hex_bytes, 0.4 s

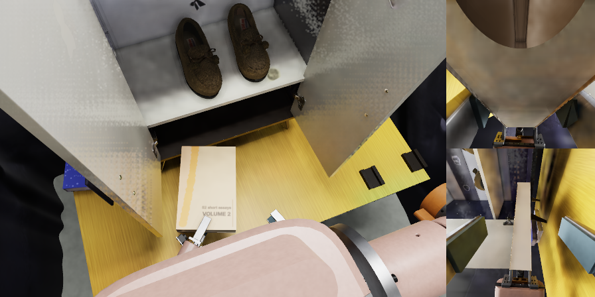R 148 946 196, -62 0 78, 1 100 1, 76. L -48 945 181, 44 2 90, 0 -100 3, 43. Camera 1108, 0 91 40, 100 0 0

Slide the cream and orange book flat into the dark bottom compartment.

3C98078747F28807FF04B800800800800800800FFF
